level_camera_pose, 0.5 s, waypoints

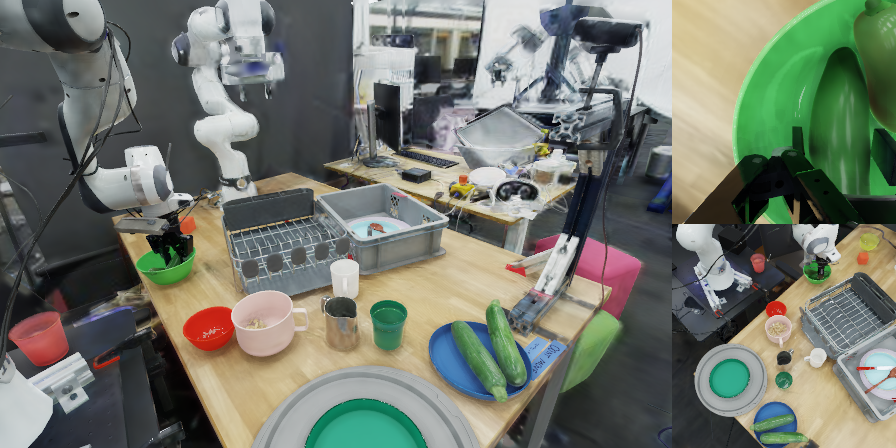R -497 495 833, -1 100 0, -97 -1 24, 52. Camera 534, -2 43 90, 100 5 0
R376624458499600500403499524052

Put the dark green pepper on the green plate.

R376624458499600500403499524036
